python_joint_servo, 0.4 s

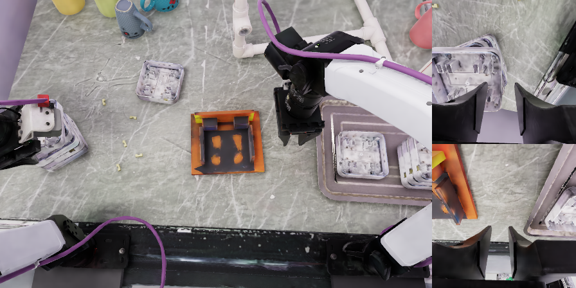R joints 33 101 73 -60 2 28, 238 -137 79, 5 -2 -100, 8 -100 2, 30. L joints 33 79 60 -78 20 108, 188 390 125, 11 -35 -93, -96 -27 -1, 46. Camera -2 7 706, 34 3 -94, 3 -100 -2
right.servo_j([0.581, 1.769, 1.266, -1.046, 0.038, 0.497])
right.gripper.move(0.030)
left.servo_j([0.571, 1.375, 1.055, -1.368, 0.357, 1.880])
left.gripper.move(0.046)

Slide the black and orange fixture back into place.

right.servo_j([0.829, 1.779, 1.284, -0.810, 0.258, 0.751])
